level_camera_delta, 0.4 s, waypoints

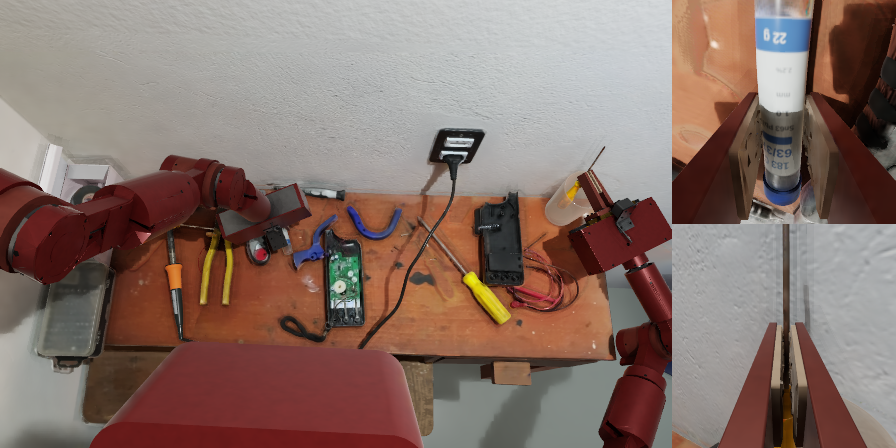R 419 768 354, -42 -14 90, 90 4 43, 2. L -106 896 318, 12 98 16, -93 16 -32, 17. Camera 912, 0 94 34, 100 0 0

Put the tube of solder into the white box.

R497509501499499501512 L502499500500499499483
